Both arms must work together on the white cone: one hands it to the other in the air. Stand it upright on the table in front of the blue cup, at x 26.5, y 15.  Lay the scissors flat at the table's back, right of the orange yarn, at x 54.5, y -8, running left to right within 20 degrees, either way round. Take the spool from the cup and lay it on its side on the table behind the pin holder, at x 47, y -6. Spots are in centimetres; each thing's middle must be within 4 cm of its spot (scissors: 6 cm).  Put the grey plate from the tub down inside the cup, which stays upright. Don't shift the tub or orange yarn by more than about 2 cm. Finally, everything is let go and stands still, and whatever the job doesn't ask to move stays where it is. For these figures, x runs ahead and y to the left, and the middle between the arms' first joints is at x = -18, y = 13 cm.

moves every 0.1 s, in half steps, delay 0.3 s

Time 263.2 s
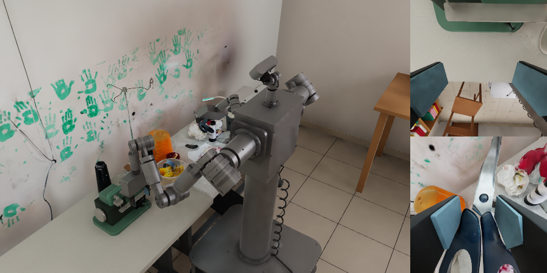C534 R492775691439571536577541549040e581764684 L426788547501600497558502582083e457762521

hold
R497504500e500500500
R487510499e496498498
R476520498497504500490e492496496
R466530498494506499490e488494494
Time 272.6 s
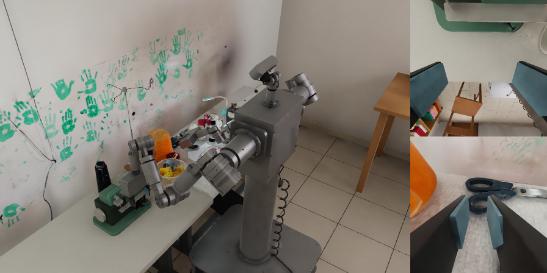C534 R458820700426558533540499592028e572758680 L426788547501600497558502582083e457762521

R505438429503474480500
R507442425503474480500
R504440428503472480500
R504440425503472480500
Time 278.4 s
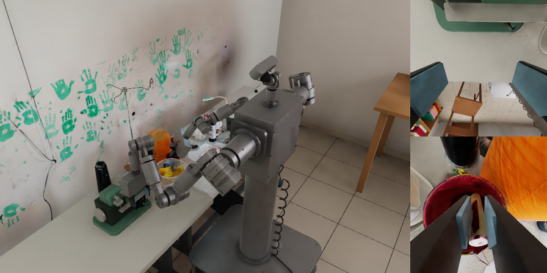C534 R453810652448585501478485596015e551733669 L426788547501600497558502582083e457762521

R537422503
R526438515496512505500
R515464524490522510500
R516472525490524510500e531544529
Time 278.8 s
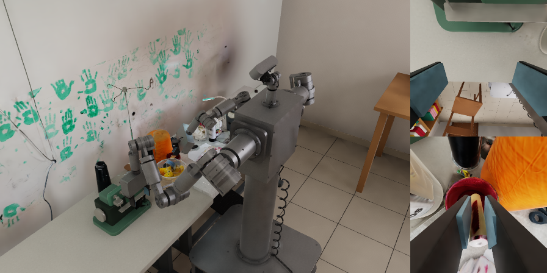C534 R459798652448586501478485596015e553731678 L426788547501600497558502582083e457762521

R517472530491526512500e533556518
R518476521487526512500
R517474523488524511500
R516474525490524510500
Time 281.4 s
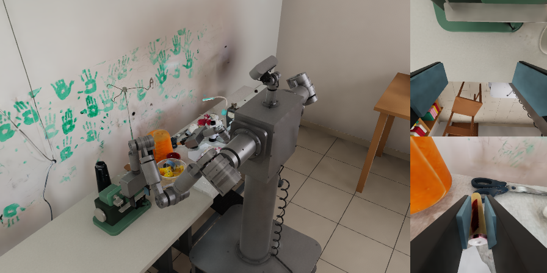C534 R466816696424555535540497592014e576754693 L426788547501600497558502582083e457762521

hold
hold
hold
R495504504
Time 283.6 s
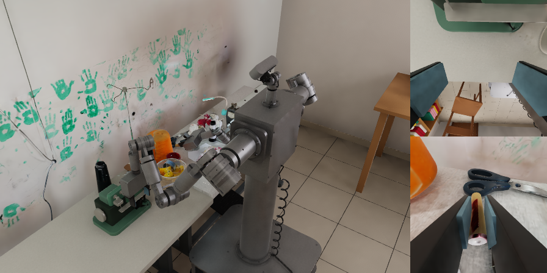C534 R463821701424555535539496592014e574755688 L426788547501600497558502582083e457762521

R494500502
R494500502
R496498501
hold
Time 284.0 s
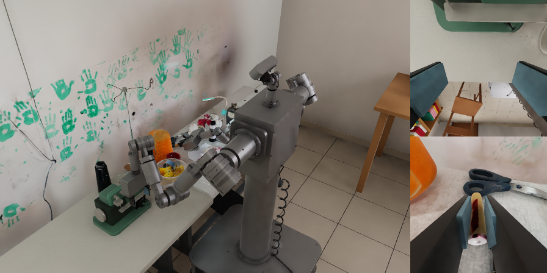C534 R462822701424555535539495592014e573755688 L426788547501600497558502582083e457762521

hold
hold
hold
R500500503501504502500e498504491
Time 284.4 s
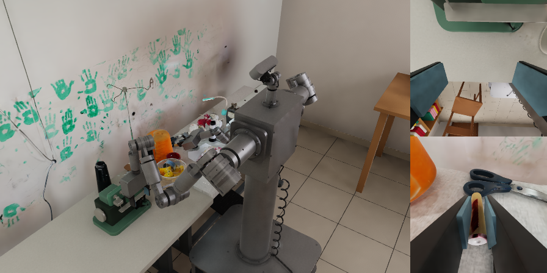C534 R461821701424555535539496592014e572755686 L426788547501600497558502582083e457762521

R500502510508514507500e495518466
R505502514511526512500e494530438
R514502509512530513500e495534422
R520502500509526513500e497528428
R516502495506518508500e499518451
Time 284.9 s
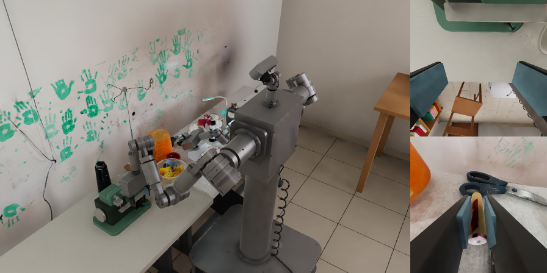C534 R461821704426549546549493587014e571757681 L426788547501600497558502582083e457762521

R508502497502508503500e498506477
hold
hold
hold
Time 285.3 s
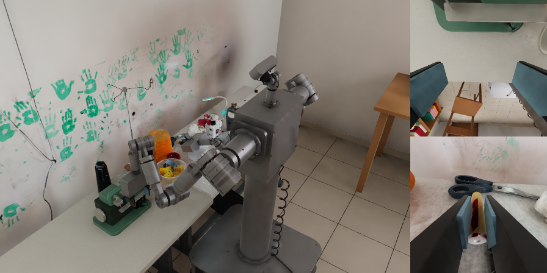C534 R464821704430542558561493579014e571761670 L426788547501600497558502582083e457762521

hold
R500502500
R500504500
R500504500
R498506501
R498506501
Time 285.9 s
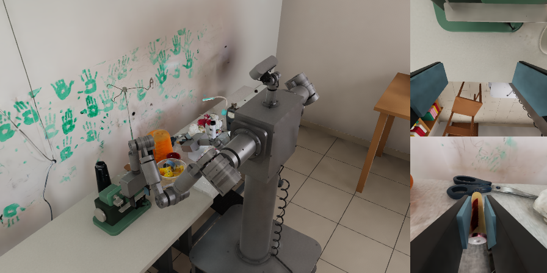C534 R464821704430542558561492579014e570762669 L426788547501600497558502582083e457762521

R500504500
R500504500
R500504500
R500504500
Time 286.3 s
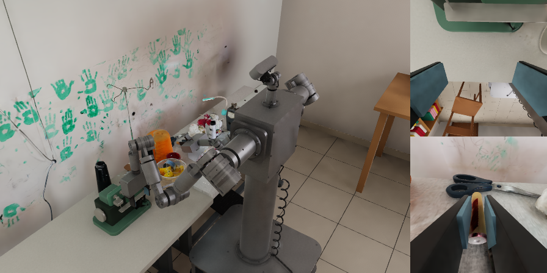C534 R464822705430542559561492579014e570762667 L426788547501600497558502582083e457762521

R498506501
R500506500
Re498496504
Re498496507
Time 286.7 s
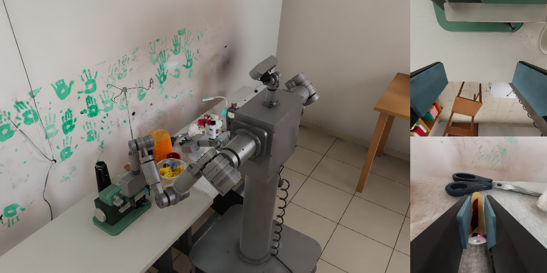C534 R464824705430542558561493579014e570762666 L426788547501600497558502582083e457762521

hold
hold
hold
R500500500500500500514
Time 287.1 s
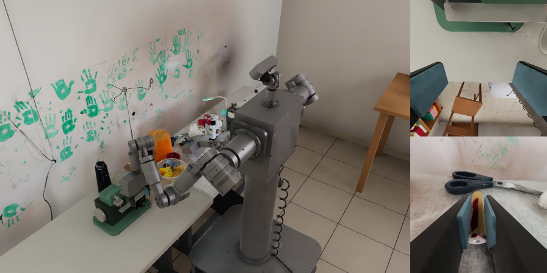C534 R464824704431542559561492579014e569761666 L426788547501600497558502582083e457762521

R500500500500500500511
hold
hold
R505490496
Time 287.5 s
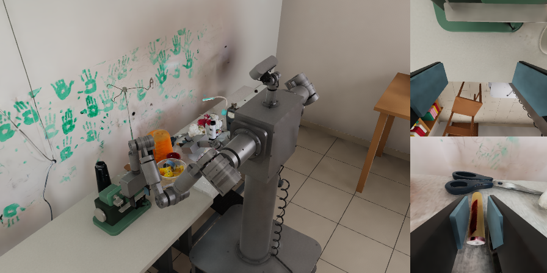C534 R464824704430542559561492579026e569761666 L426788547501600497558502582083e457762521

R510478493
R514478495
R514480492
R509488496 Le491498487
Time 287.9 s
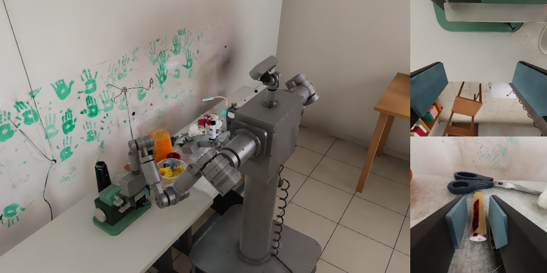C534 R465823703430542558561492579025e570761668 L426788547501600497558502582083e457762521

R510488497498502501540 L501496504500502500462e489494488
R515484494500504503540 L503492508500504500462
R518484494500506503527 L505490511500506500476
R520482493498506501508 L508490511500506500494
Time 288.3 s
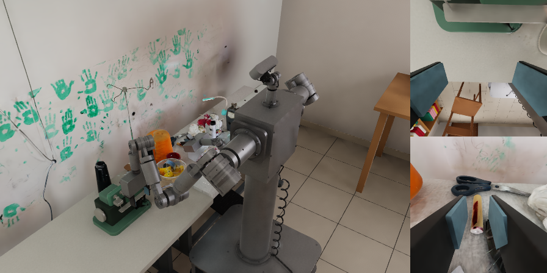C534 R468818702431542559562493578040e573762675 L426788547501600497558502582068e457762520

R520482493498504501500 L508490511
R520484493500504503500 L507492512501504502500
R516488495501504502500 L504494509501506502500e487494489
R538466487500510503500 L519472533502516499500e484480512
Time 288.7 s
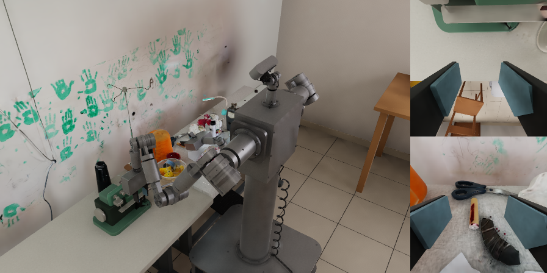C534 R471814700432541561565494576067e576762678 L428786549501600497560502580047e456761521

R559444479498518507500 L533450555503526500500
R564442475496518508500 L539440570504530502500
R565440474498518507500e515508504 L542438571503532500500
R538468484498510504500 L525464544503520500500e490470527
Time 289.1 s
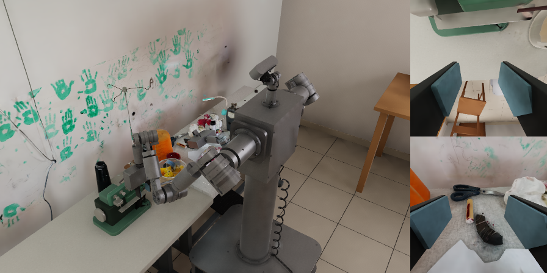C534 R478808699436539566570496571067e578764680 L431782554501600498568501574046e455758524

R506494495 L505492511e489490495
hold
hold
hold
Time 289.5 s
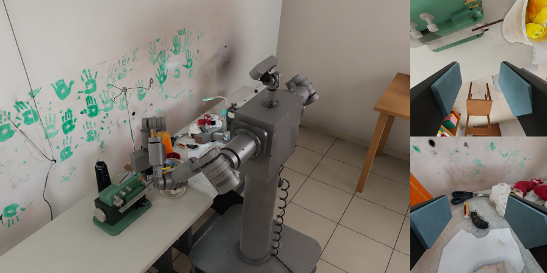C534 R488798694440537571577500564067e581765681 L437772565500600500579500561046e454752535

L506504515500504500500e500498503
L515512554502514499500e503492518
L528522596503526498500e506484532
L543532622502534499500e510476545
L551542634502536499500e515472551
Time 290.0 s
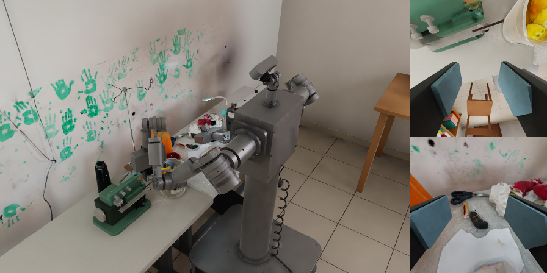C534 R488798694440537571577500564067e581765681 L438774570500600501582500557046e454750536

L554548627501534502500e517472550
L551546607501530504500e518472544
L538538576501524504500e515478534
L523524545500514503500e510486520
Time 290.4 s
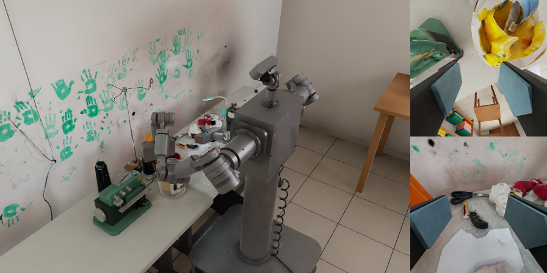C534 R488798694440537571577500564067e581765681 L447781596501600503593498537046e457747544

L507508512e503494508
hold
hold
hold
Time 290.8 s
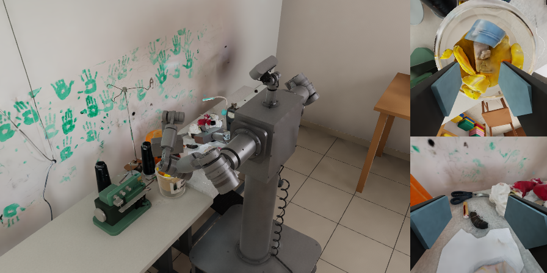C534 R488798694441537571577500564067e581765681 L453788610499600504597500523046e459743551

hold
L503532508502494499500e508514497
L504592519502486499500e524536495
L508606514500486500500e526538495
L506552501e513518498
L503510498
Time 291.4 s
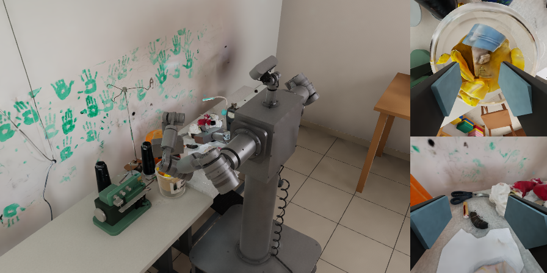C534 R488798694441537571577500564067e581765681 L453793612499600505597500525046e460744551

hold
hold
hold
L500500500499500498470
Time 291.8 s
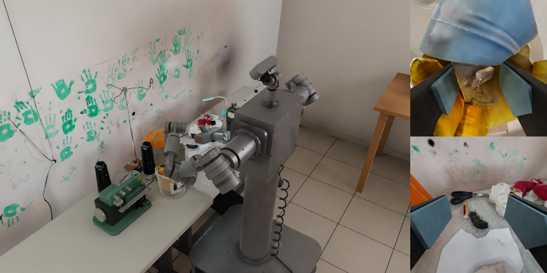C534 R488798694441537571577500564067e581765681 L455804613499600504596500529046e463749550

L500500500499500498470
L497500500498500501484
L500500500500500500489
L502492496500500500489
L503486490500500500489
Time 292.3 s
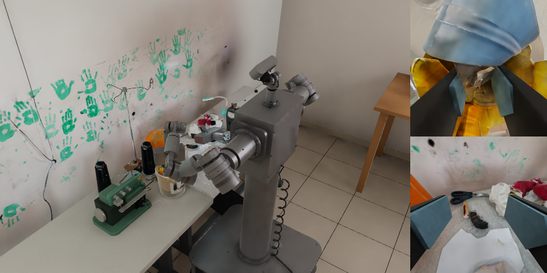C534 R488798694441537571577500564067e581765681 L454804613499600504595500530027e463748550

L502468493
L500450497e481472504
L497452512514498505490e477488489
L494462522526498508490
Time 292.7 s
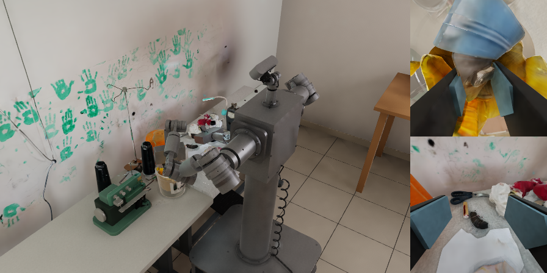C534 R488798694441537571577500564067e581765681 L455800612499600504596500529027e462748549

L496462535530498508490
L497454547530496508490
L498454561519500506490
L500450574510506503490
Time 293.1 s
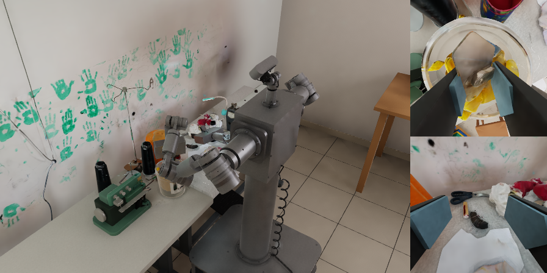C534 R488798694441537571577500564067e581765681 L454789617494598521595499531027e460746548

L501452569494514499490
L501458559482518499490
L502470536490510500490e506422542
L500490507e495474506
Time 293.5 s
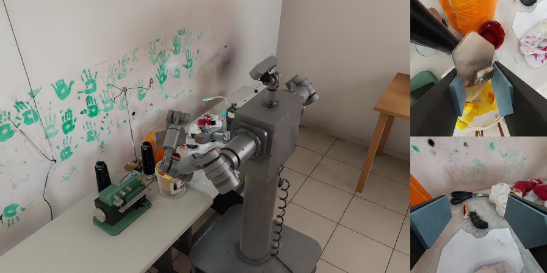C534 R488798694441537571577500564067e581765681 L454781631494596527596499526027e460740553

hold
hold
hold
L499510508e504500502
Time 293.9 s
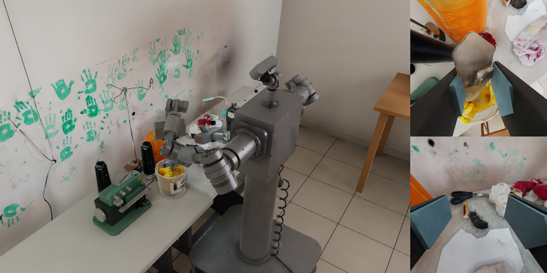C534 R488798694441537571577500564067e581765681 L455776636495597524598500521027e461729560

L500538527506498501490e511512505
L502568546511496502490e518530501
L502590553514496502490e524538502
L506588548515498504490e526538501
L507576537511500505490e523532501
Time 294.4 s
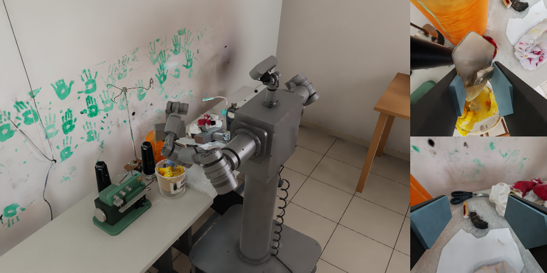C534 R488798694441537571577500564067e581765681 L454784642494596529597499524027e463732560

L507550522507502502490e517518503
L502520506e506508501
hold
hold
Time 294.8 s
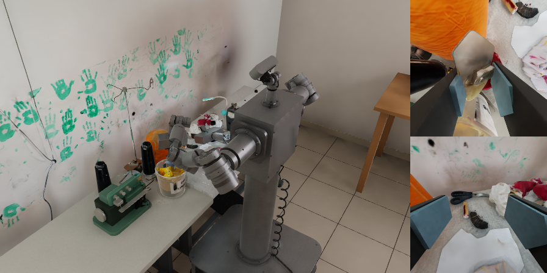C534 R488798694441537571577500564067e581765681 L455800650492592537597499524027e467738560

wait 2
L500518503500496500490e507504502
L500560507501490502490e519514506
L502588509503488500490e528520507
L504572502500492500490e524516505
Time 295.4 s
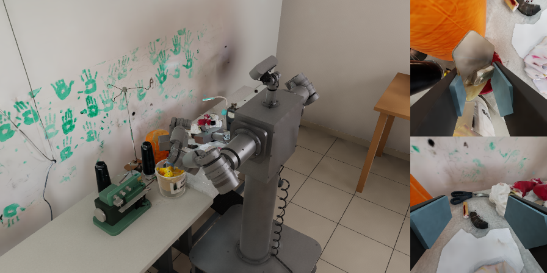C534 R488798694441537571577500564067e581765681 L455801651491592537597500525027e469740561

L503532498e510506503
L502506499
hold
hold
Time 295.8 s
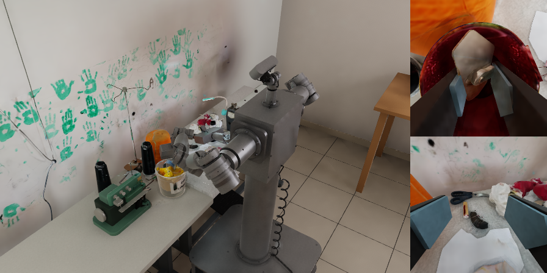C534 R488798694441537571577500564067e581765681 L455816651488592537595500530027e473742562

hold
L500500500500500500514
L500500500500500500505
hold
hold
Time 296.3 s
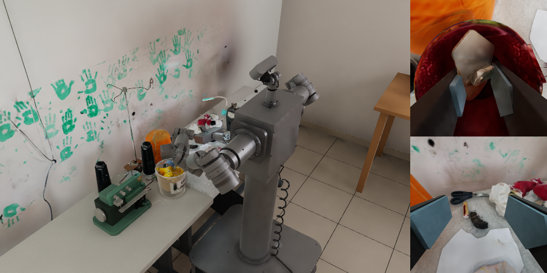C534 R488798694441537571577500564067e581765681 L455815651488592537595500530030e473742562

L499486498
L500472497
L503450498e496510491
L502434493e491506492
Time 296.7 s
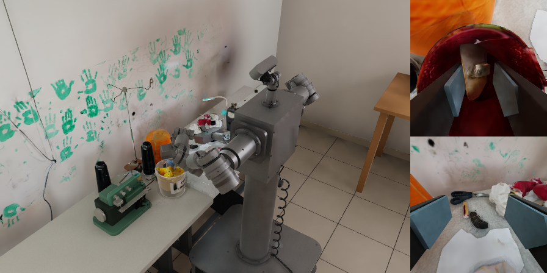C534 R488798694441537571577500564067e581765681 L456814652488592537595500530033e473742562

L525430484502492499524
L543432471500484500524
L553434471500484500510
L555432470499484498500
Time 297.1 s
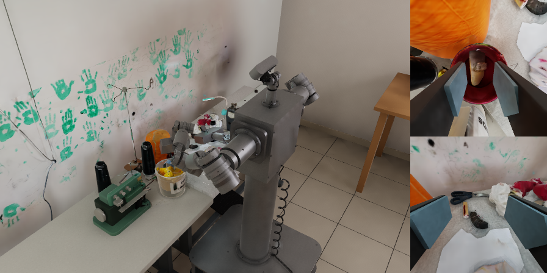C534 R488798694441537571577500564067e581765681 L458800650487592537594500533046e472743560

L555432470499484498500
L555430470500484500500
L555430470500482500500
L555432470499482498500
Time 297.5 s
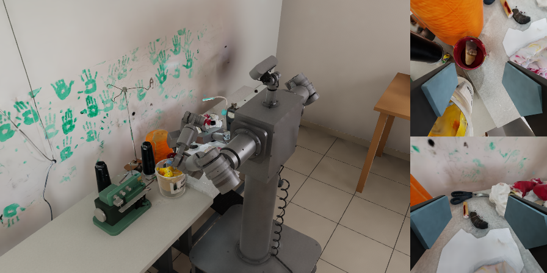C534 R488798694441537571577500564067e581765681 L467788642483593534589501545056e472744560

L528460484500492500500
L504488499
hold
hold
